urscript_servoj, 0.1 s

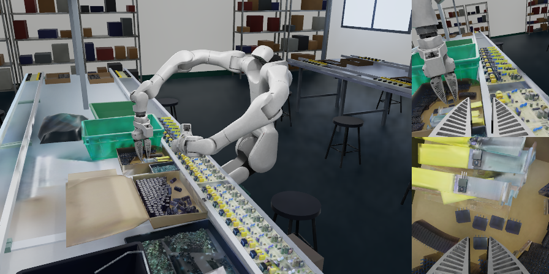R joints 15 -24 -133 -66 34 -13 60, 588 -192 20, -1 0 -100, 96 28 -1, 27. L joints 4 62 117 -87 -62 -32 -52, 464 23 162, -3 -95 -32, -99 8 -14, 33. Camera 912 1686 826, -32 -88 -34, -94 34 0
servoj([0.2684, -0.4247, -2.3127, -1.1545, 0.6019, -0.2257, 1.0407]) # right
rq_move(198) # right
servoj([0.0655, 1.0772, 2.0407, -1.5205, -1.0826, -0.5624, -0.8996]) # left
rq_move(185) # left

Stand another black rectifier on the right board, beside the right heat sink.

servoj([0.2768, -0.4206, -2.3084, -1.1744, 0.6052, -0.2474, 1.0349]) # right
rq_move(182) # left
